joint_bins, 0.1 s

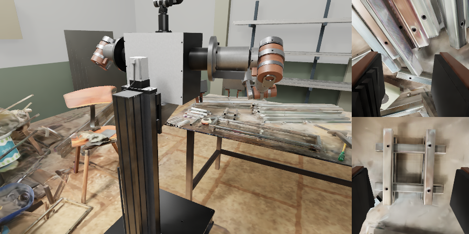R joints -41 90 79 -77 6 104 14, 613 -153 170, 34 6 -94, 17 -99 0, 50. L joints -142 -97 137 -64 -44 97 -127, 518 64 119, -8 -18 -98, 91 -41 0, 28. Camera -874 -528 557, 81 46 -35, 49 -87 0

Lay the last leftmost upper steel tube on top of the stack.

128 128 128 128 128 128 128 177 128 128 128 128 128 128 128 96
